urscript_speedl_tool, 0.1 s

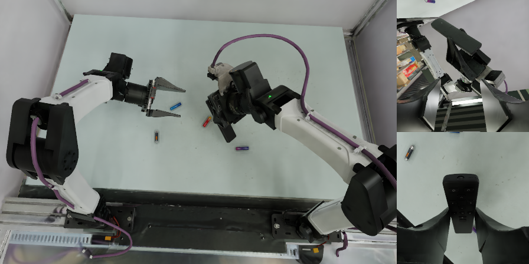R 74 698 326, -50 79 36, 74 17 66, 38. L -53 652 344, 94 34 -7, 20 -34 92, 64. Camera 821, 1 93 36, 100 -1 0

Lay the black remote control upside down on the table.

speedl(in_tool([0.061, -0.043, -0.002, 0.17, 0.43, -1.21]), a=5) # right
rq_move(255) # right
speedl(in_tool([0.000, 0.000, 0.000, 0.00, 0.00, 0.00]), a=5) # left
rq_move(79) # left
